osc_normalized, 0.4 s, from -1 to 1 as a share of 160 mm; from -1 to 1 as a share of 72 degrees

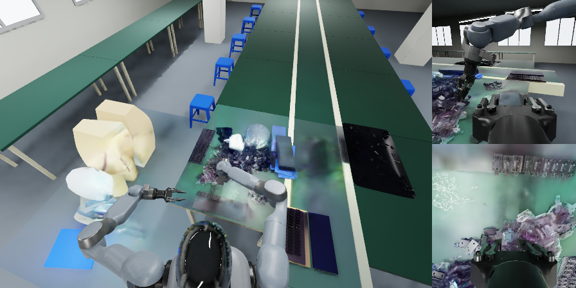R 648 -45 51, 32 6 -94, 20 97 13, 31. L 440 190 184, 1 -99 -17, -100 -1 -1, 43. Camera -45 -37 1284, 64 2 -77, 1 -100 -2

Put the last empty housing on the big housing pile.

[-0.369, -0.209, 0.182, -0.078, 0.067, 0.126, 0.41, 0.000, 0.000, 0.000, 0.000, 0.000, 0.000, 0.18]
